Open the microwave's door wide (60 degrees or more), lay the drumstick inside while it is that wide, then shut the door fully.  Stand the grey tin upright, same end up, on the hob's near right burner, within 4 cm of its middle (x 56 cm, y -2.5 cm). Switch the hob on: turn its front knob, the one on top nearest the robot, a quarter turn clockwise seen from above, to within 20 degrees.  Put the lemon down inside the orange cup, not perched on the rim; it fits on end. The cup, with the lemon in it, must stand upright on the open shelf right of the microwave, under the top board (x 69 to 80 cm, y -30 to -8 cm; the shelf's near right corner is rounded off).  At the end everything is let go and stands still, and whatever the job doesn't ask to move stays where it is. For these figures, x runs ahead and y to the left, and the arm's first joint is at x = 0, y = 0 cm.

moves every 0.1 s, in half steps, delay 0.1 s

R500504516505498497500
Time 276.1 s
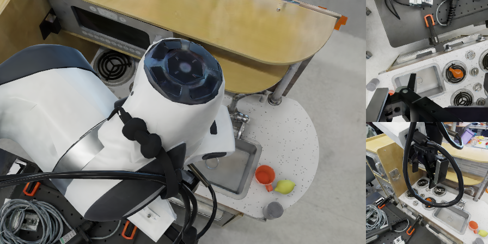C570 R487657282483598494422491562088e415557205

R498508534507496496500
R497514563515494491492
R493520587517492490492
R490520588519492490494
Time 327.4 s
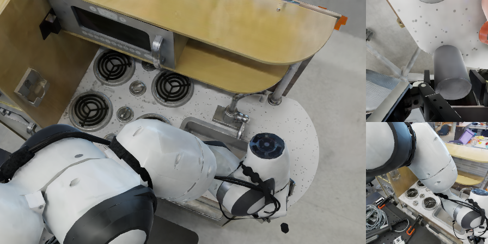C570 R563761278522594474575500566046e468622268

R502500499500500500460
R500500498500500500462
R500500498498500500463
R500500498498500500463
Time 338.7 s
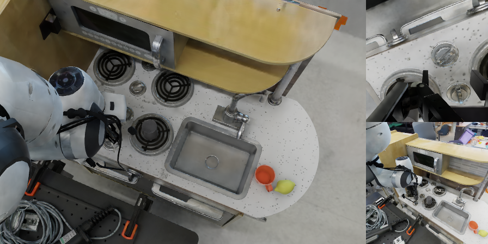C570 R448752328502600499425502567059e435591273

R502570517503492505500
R509564523503496503500
R511558523
R513546524
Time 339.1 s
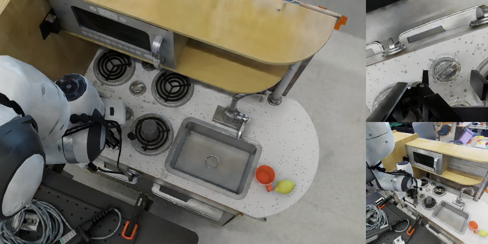C570 R446759327500600497424502565059e437596276

R515542524
R515540522506498501500
R513540522506498500500
R514542520
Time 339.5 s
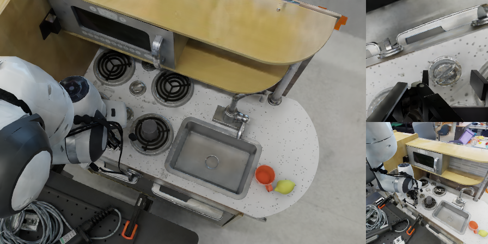C570 R446762328500600497424502565059e437598277

R516544518
R516540518
R516534518
R516528518
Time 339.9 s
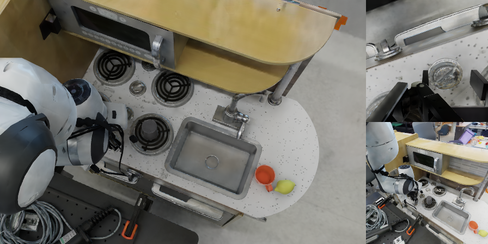C570 R446764328499600498424501565059e438601278

R516524518
R516522518
R513522516
R508516510
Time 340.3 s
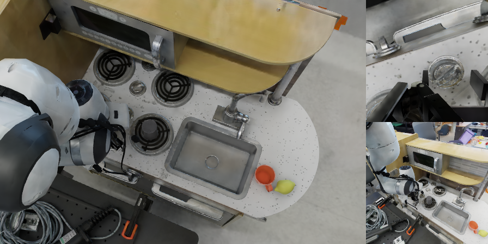C570 R447766330500600499424500565059e438603279

R503510505
R500502502
hold
R498494500
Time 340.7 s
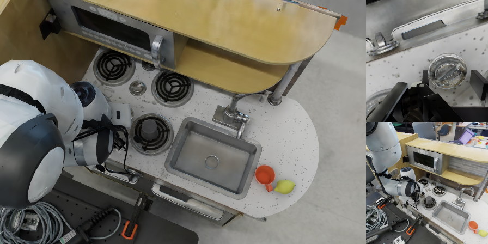C570 R448768331500600500423500564059e439605280

R500494498
R500494498
R501494496
R500494498
R499494498
R499494498
R499494498
R499496498
R499496496
R497498495
